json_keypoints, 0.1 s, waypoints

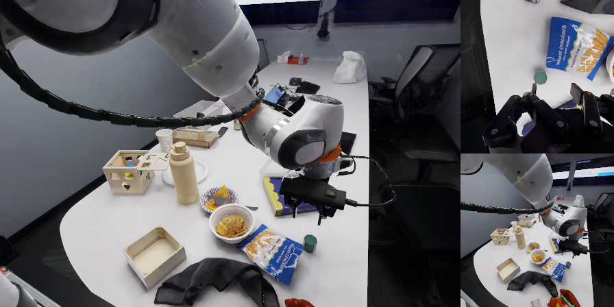R 513 -406 145, 0 -3 -100, 3 100 -3, 63. Camera 27 -415 645, 76 38 -53, 42 -91 -5
{"arm": {"points": [512.8, -402.3, 264.8, 511.4, -447.3, 146.1, 514.1, -364.4, 143.7]}}

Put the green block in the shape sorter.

{"arm": {"points": [526.2, -425.8, 231.0, 526.4, -467.0, 110.8, 526.6, -383.6, 111.2]}}
